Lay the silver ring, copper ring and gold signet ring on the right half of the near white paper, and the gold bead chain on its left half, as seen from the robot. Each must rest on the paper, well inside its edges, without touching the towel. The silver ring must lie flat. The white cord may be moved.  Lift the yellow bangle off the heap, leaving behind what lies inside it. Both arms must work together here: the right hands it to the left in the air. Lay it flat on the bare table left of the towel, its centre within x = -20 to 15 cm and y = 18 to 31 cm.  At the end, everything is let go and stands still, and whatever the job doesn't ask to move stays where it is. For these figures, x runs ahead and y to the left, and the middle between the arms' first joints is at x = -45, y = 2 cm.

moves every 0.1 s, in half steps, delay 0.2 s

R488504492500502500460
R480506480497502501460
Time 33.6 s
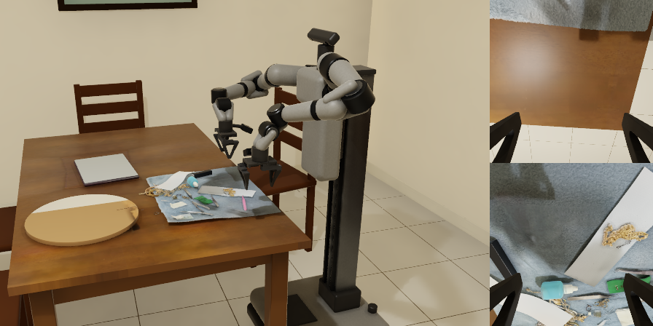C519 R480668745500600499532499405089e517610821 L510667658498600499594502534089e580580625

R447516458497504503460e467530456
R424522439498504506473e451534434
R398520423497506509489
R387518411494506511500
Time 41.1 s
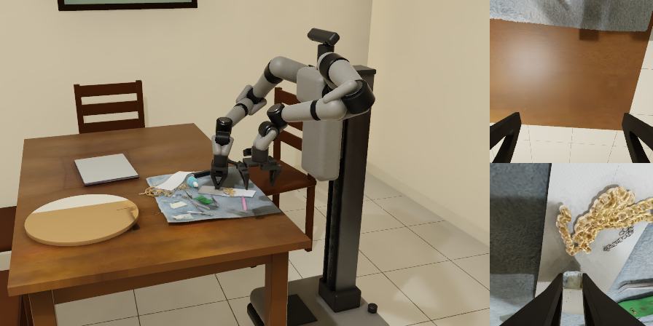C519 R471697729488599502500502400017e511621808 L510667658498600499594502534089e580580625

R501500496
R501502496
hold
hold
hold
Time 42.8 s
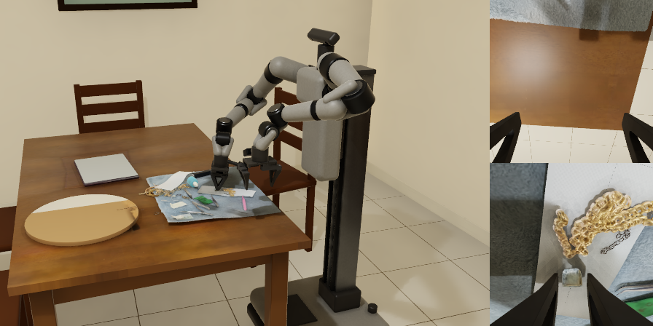C519 R472697728489599500500501400025e511621808 L510667658498600499594502534089e580580625

R460444499
R430456488503496499500
R414474480502492494500
R394484471501492492500e446494419
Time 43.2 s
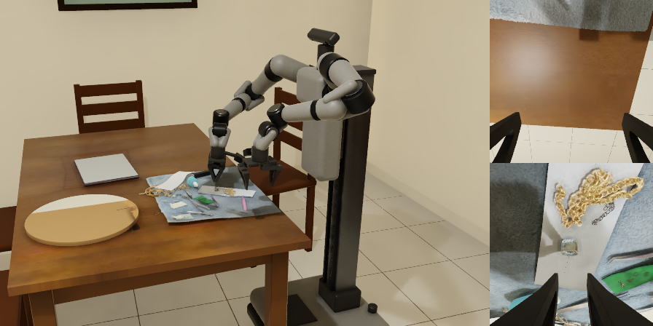C519 R467688727491600501500501400025e508617806 L510667658498600499594502534089e580580625

R388488462499490491500e441488398
R399496462498490495500
R417502458497490497500
R442518467498492495500
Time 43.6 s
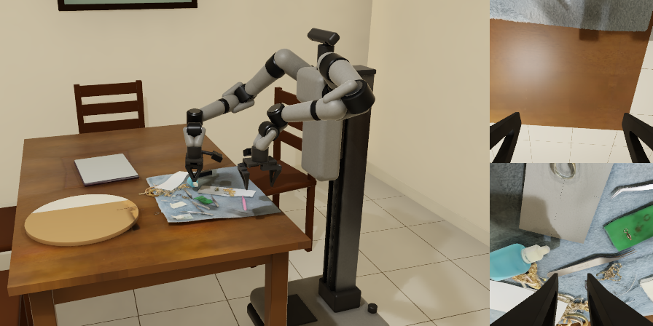C519 R446687725497600503506503400025e498617791 L510667658498600499594502534089e580580625

R459528473498494495500
R480528480
R494526481
R500520489
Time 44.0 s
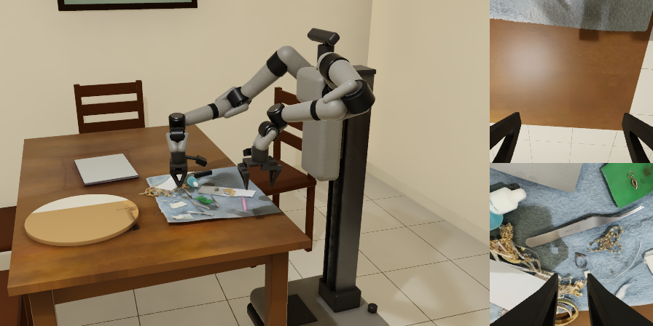C519 R434692721500600502510502400025e493617773 L510667658498600499594502534089e580580625

R501516496
R501508498
hold
hold
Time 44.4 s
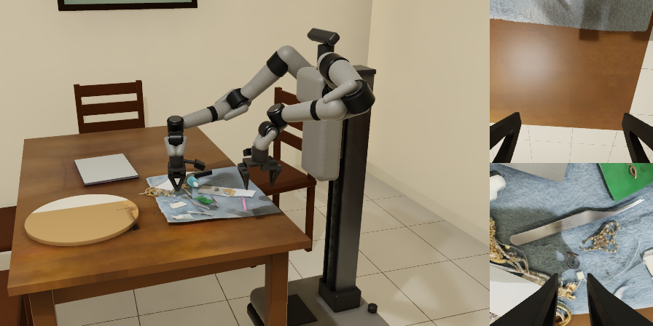C519 R433695719499600501511502401025e492618768 L510667658498600499594502534089e580580625

hold
hold
R502504501500504500500
R501510503
R501512503500506500500
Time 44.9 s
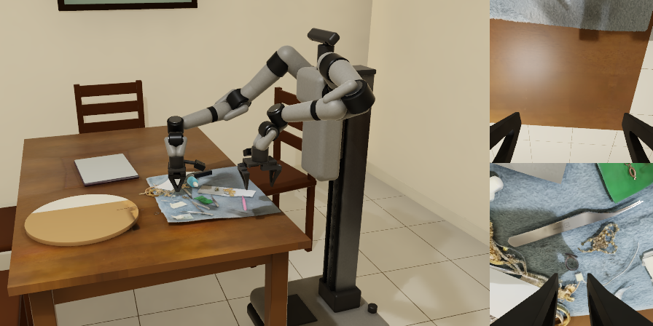C519 R433695719499600501511501401025e492618768 L510667658498600499594502534089e580580625

R502510501500506500500
R502510501500506500500
R499506502
R499506502
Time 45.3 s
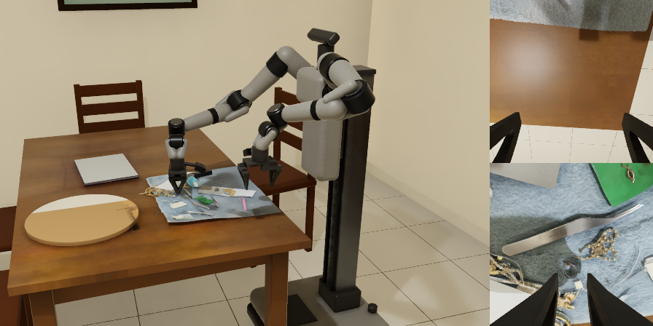C519 R434698718500600501508501400025e493619768 L510667658498600499594502534089e580580625

R499508502
R499510502
R499510502
R501508498
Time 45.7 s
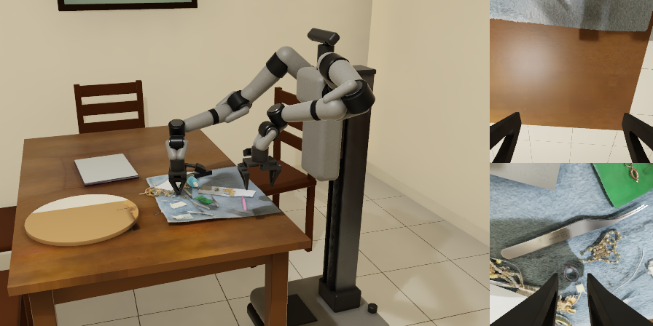C519 R434698719499600501507501400025e493620768 L510667658498600499594502534089e580580625

R499508496
R498506499
R500506500
R500508500
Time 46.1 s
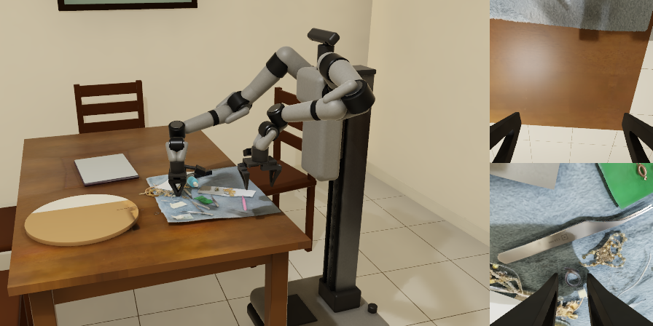C519 R433700719499600501506501400025e493620767 L510667658498600499594502534089e580580625

R503508499500502500484
R503508499500502500484
R503506497500502500493
R504506495
